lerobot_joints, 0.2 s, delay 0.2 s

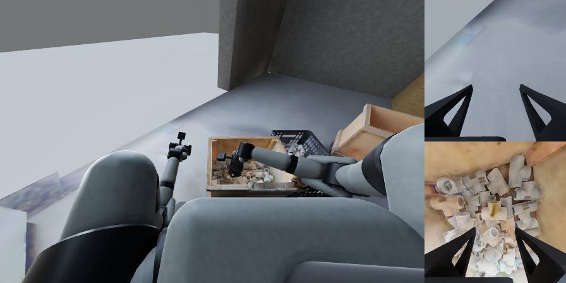R joints -27 31 -61 -106 -10 69 -45, 420 -61 119, 1 11 -99, 96 -28 -2, 75. L joints 6 14 0 -98 -1 39 -1, 593 273 122, 75 11 -65, -3 -98 -20, 89. Torso joints 16. Base. Camera 63 60 740, 69 0 -72, 0 -100 0
{"right_j1.pos": -27.2, "right_j2.pos": 31.4, "right_j3.pos": -61.0, "right_j4.pos": -105.5, "right_j5.pos": -10.5, "right_j6.pos": 68.8, "right_j7.pos": -44.7, "right_grip.pos": 84, "left_j1.pos": 5.9, "left_j2.pos": 14.1, "left_j3.pos": -0.4, "left_j4.pos": -97.6, "left_j5.pos": -0.5, "left_j6.pos": 39.1, "left_j7.pos": -0.5, "left_grip.pos": 99, "t1.pos": 15.5, "forward.pos": 0.0, "left.pos": 0.0, "turn_left.pos": 0.0}

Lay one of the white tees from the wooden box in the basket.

{"right_j1.pos": -26.3, "right_j2.pos": 29.7, "right_j3.pos": -61.0, "right_j4.pos": -103.3, "right_j5.pos": -10.9, "right_j6.pos": 68.5, "right_j7.pos": -44.2, "right_grip.pos": 85, "left_j1.pos": 5.9, "left_j2.pos": 14.1, "left_j3.pos": -0.4, "left_j4.pos": -97.6, "left_j5.pos": -0.5, "left_j6.pos": 39.1, "left_j7.pos": -0.5, "left_grip.pos": 99, "t1.pos": 15.5, "forward.pos": -0.1, "left.pos": -0.1, "turn_left.pos": 0.0}
